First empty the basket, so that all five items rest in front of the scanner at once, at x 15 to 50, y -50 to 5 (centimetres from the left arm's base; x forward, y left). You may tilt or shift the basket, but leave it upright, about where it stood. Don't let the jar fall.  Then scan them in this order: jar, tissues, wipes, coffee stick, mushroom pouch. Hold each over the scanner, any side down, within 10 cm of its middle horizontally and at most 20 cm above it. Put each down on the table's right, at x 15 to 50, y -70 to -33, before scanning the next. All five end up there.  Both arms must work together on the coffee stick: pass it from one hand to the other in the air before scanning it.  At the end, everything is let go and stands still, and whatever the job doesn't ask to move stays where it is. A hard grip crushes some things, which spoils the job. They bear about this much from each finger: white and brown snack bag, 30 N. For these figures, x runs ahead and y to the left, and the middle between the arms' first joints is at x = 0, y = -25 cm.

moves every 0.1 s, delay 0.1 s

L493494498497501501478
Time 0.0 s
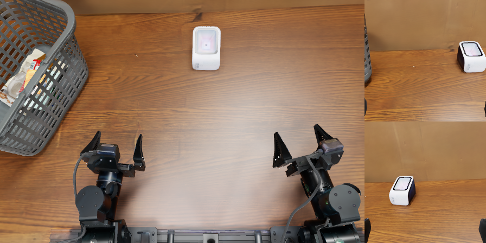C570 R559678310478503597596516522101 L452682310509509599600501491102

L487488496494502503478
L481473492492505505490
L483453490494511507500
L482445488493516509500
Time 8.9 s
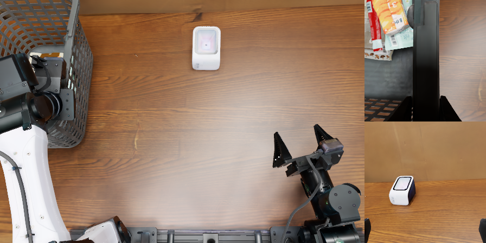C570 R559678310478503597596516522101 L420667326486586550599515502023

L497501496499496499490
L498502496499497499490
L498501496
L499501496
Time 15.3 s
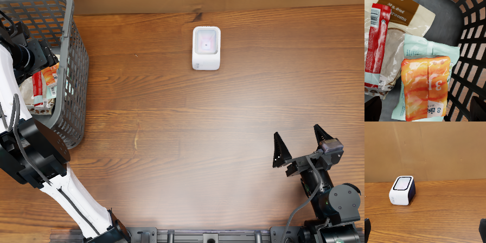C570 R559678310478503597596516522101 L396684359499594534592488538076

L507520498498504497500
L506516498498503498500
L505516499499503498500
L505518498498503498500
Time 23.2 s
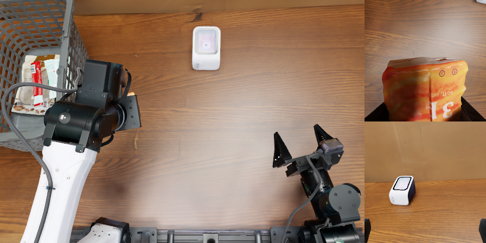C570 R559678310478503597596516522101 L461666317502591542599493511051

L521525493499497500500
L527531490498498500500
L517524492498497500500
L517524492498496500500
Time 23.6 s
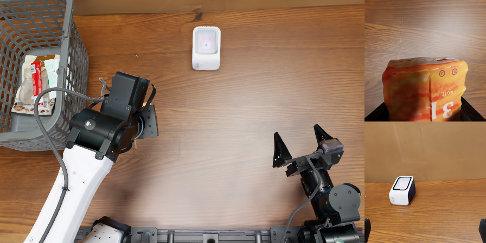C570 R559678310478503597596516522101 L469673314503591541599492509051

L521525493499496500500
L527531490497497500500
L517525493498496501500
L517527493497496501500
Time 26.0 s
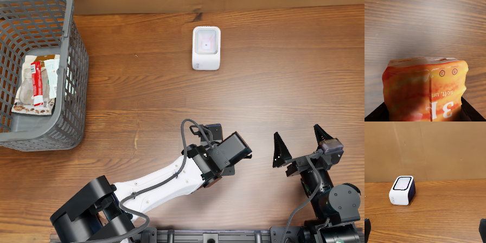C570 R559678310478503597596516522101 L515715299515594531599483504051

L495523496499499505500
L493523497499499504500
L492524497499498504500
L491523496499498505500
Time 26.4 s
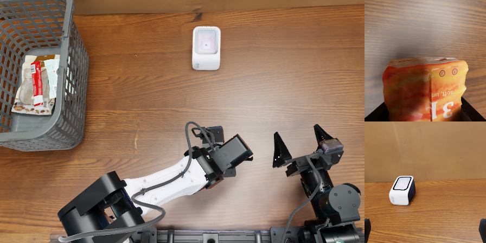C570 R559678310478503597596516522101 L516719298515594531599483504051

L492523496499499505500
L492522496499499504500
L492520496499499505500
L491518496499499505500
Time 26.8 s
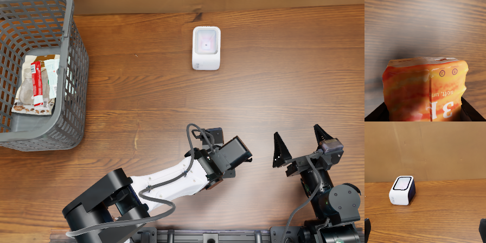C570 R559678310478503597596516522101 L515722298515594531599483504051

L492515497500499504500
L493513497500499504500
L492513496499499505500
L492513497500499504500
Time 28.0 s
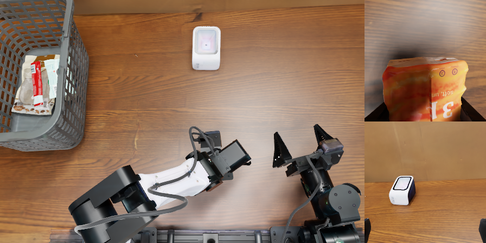C570 R559678310478503597596516522101 L513726298510594531599487505051

L500501499499500500537
L500501500499500500520
L500500500
hold
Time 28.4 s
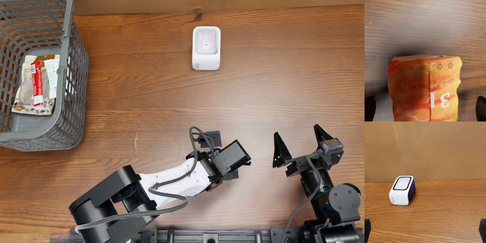C570 R559678310478503597596516522101 L513726298510595531599488505086

hold
L500489498
L500479497
L500462500502500497500
L504445505505500493500
L496435516507499492500
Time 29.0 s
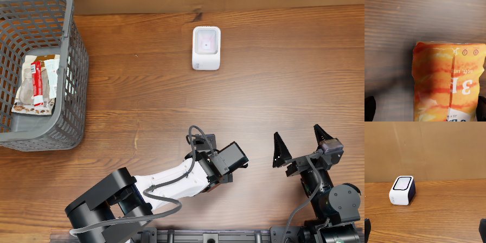C570 R559678310478503597596516522101 L508724294503596527600495506086

L485434524508499493500
L473437529508499495500
L468439532508501496500
L466439532509502497500
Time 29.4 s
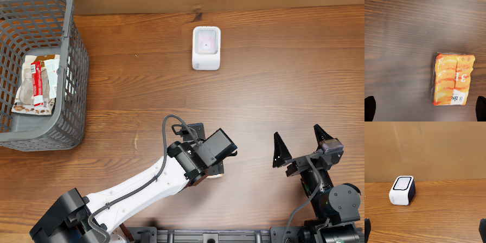C570 R559678310478503597596516522101 L499707298503595530599494510086

L466439532509503498500
L465439530509504498500
L464439530509504498500
L462440529509504498500
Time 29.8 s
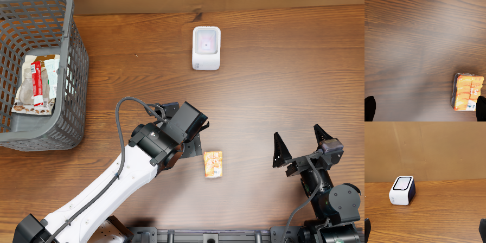C570 R559678310478503597596516522101 L485692307501594533599495513086

L462439529509505499500
L461439528509505499500
L461439527510505499500
L460441526510505500500
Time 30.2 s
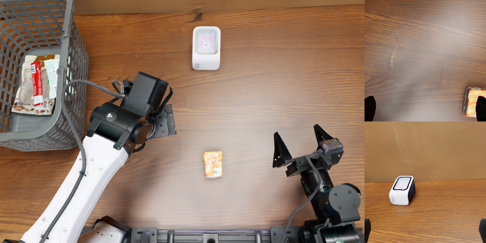C570 R559678310478503597596516522101 L470676316499593537599495515086

L459444525509506501500
L462454523507506502500
L466464521505506502500
L468469518505506502500
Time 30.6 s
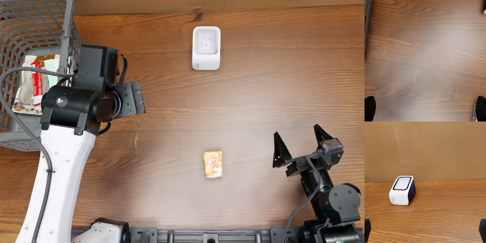C570 R559678310478503597596516522101 L455662323496590543598496517086

L480476513505506501500
L478478512505505502500
L473479512504504502500
L463477515505502503500
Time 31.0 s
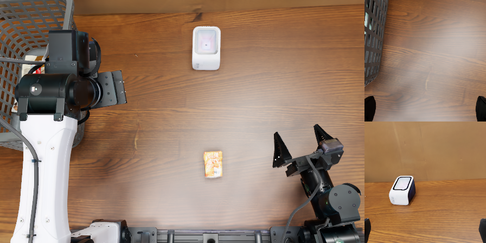C570 R559678310478503597596516522101 L446657327495590543599498516086

L475481511505503502500
L474484510505504503500
L470485511504504503500
L461485513504503504500
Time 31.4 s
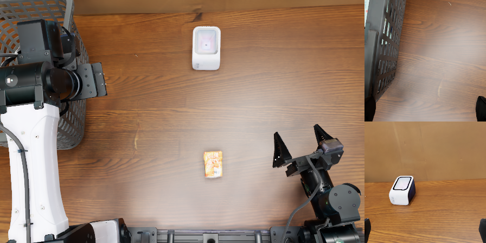C570 R559678310478503597596516522101 L435654330491589544598501517086

L473487510504503503500
L473487509504504503500
L469485511505503503500
L460485513505502504500
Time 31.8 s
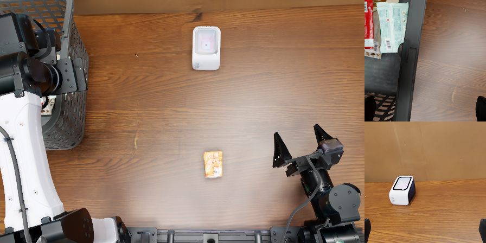C570 R559678310478503597596516522101 L424654333488589544598504518086

L472488510504503504500
L473489511504503504500
L468489513504503504500
L459489515504502504500
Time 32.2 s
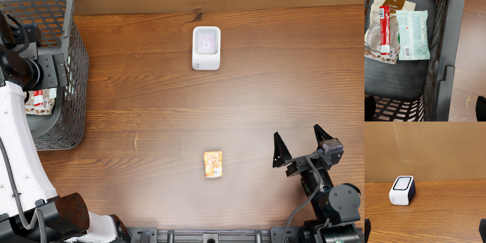C570 R559678310478503597596516522101 L414654336485589544598507519086

L471491512504503503500
L477499514502503501500
L478504519501504499500
L472511522500503497500
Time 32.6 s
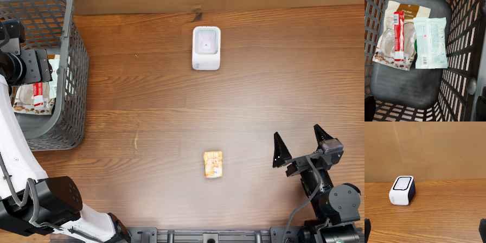C570 R559678310478503597596516522101 L404655340483589542598509520086

L479522522498503495500
L489525522497503493500
L496524522497504492500
L498512516500503494500
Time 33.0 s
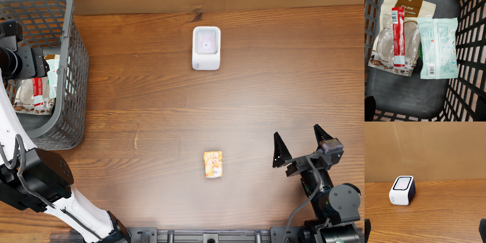C570 R559678310478503597596516522101 L397666346489593535598504519086

L500510515501503495500
L501506514502503495500
L501508515501503495500
L502510514501502494500
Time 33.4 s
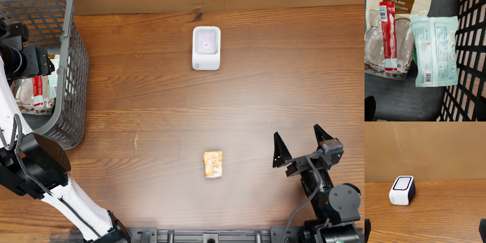C570 R559678310478503597596516522101 L397673350495595531598499518086

L502504511502502496500
L502500510503502497500
L501497510503502497500
L501498510503502497500
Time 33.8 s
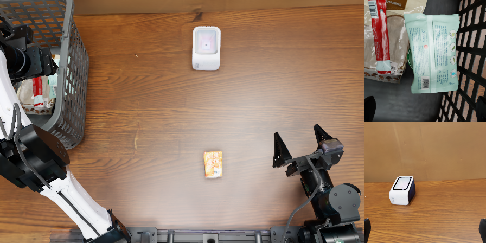C570 R559678310478503597596516522101 L397678351499596528598496518086

L501500510503502497500
L501501509503502497500
L501500510503501497500
L501498509503501498500
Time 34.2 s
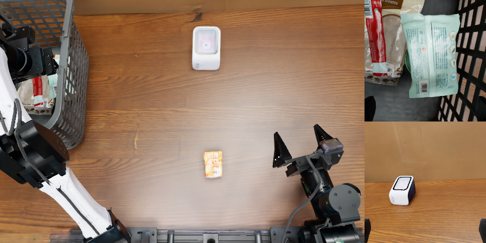C570 R559678310478503597596516522101 L398681353502597526598494517086

L500495508503501498500
L501493507504501498500
L500492507504501499500
L500492506504501499500
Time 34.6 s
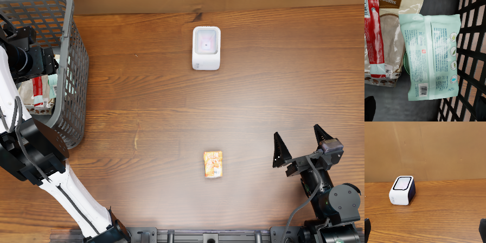C570 R559678310478503597596516522101 L398682353503597525598493517086

L500492506504501499500
L501494504503501499500
L501497503
L500499501
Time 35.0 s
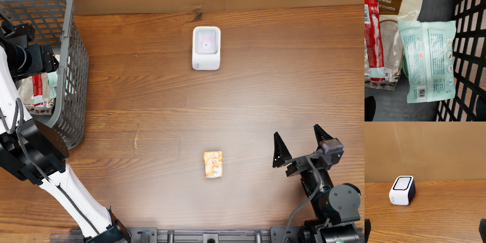C570 R559678310478503597596516522101 L398680355504596528598492517086

L500499501
hold
hold
hold
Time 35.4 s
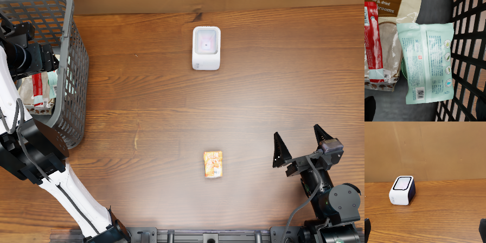C570 R559678310478503597596516522101 L398680355504596528598491516086

hold
L500507506
L501514513499502500500
L501523521500502500500
L504528527502503501500
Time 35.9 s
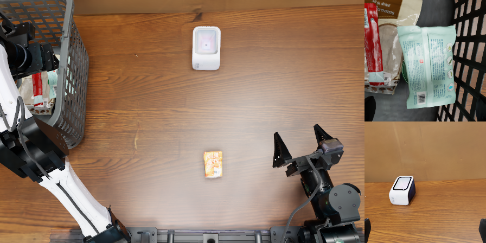C570 R559678310478503597596516522101 L397682357505596528598491516086

L506527524502503501500
L507527517
L506528507495501498500
L505530502493501497500
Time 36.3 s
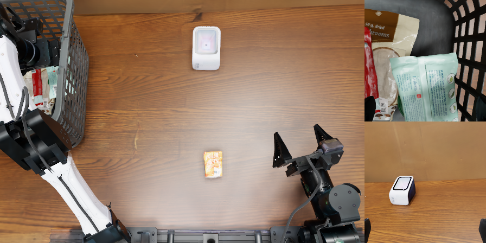C570 R559678310478503597596516522101 L397689365504595532599492513086

L504525501494500498500
L503515503
L503505503
L503506502
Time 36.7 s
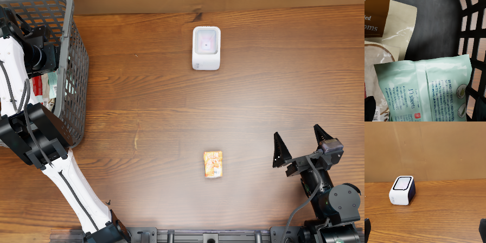C570 R559678310478503597596516522101 L398697365506596526599490513086

L504510500
L504513498
L505512497
L504510498
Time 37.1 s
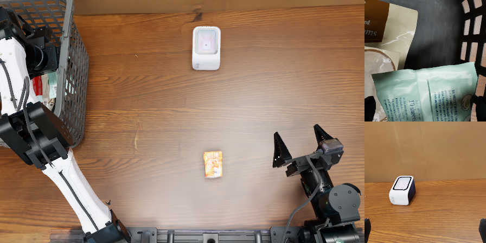C570 R559678310478503597596516522101 L398700366506596527599490513086

L504509498
L504505498
L504503497
L504501498
